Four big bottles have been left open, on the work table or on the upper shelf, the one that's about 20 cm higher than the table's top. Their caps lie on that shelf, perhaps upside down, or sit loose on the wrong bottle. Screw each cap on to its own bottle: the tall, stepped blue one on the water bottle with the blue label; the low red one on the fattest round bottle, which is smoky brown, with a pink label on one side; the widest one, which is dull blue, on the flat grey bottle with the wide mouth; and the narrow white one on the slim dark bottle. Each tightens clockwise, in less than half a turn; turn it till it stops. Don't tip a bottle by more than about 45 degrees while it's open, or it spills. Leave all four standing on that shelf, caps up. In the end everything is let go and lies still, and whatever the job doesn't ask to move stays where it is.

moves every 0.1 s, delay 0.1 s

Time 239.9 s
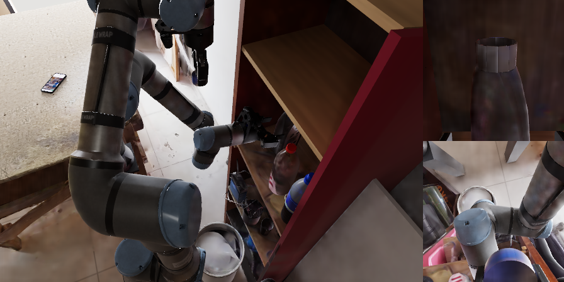C553 R491640411500600500483500598045 L563709427589526538540500408088

L523500511
L520500510
L520500510
L521500510
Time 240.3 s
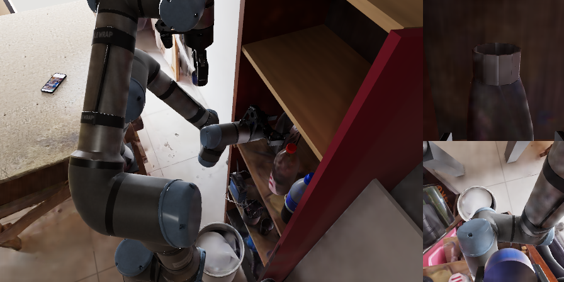C553 R491640411500600500483500598045 L568709429589526538540500408088

L522500510
L521500510
L515501508500500500460
L510501506500500500460
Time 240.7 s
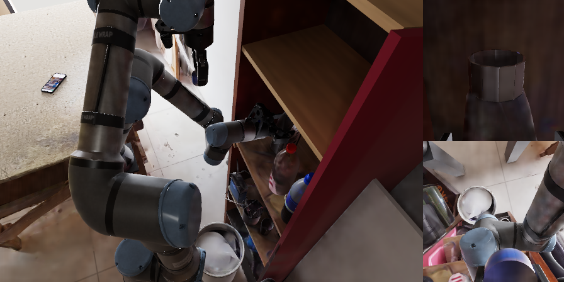C553 R491640411500600500483500598045 L573709431589526538540500408088

L505501504500500500460
L503500502
L501500502500500500460
L501500501500500500460
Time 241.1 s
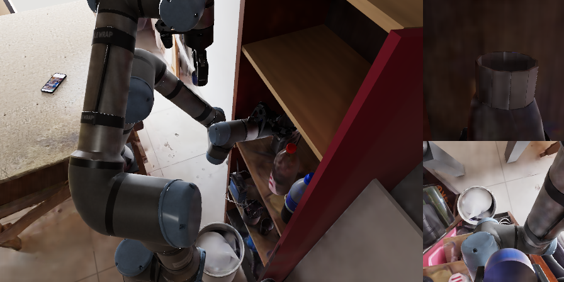C553 R491640411500600500483500598045 L574709432589526538540500408059

L500500501500500500460
L500500501500500500460
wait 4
L498493499
L496485498
L488471494
